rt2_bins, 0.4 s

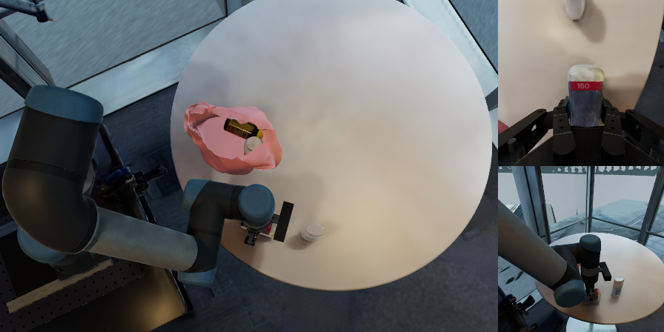R 444 -149 48, 0 -1 -100, -66 -75 1, 39. Camera 345 -320 1395, 11 23 -97, 90 -43 0

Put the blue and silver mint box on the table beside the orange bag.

0 128 128 128 128 128 128 255
